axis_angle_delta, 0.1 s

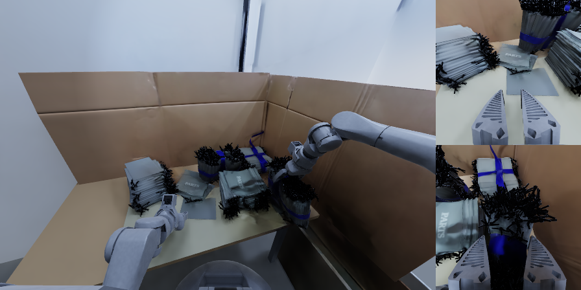R 458 -318 157, 36 2 -93, 10 -99 1, 119. L 324 210 68, 68 1 -73, 2 -100 0, 49. Base. Camera -116 26 705, 86 1 -51, 1 -100 0

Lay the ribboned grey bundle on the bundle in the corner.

right position: 0.1 -0.3 -0.2; rotation: -0.09 0.40 -0.91 0.7; gripper: 7.4
left position: 0.0 0.0 0.0; rotation: -0.90 -0.42 -0.08 0.1; gripper: 5.0
base: 0.0 0.0 0.0
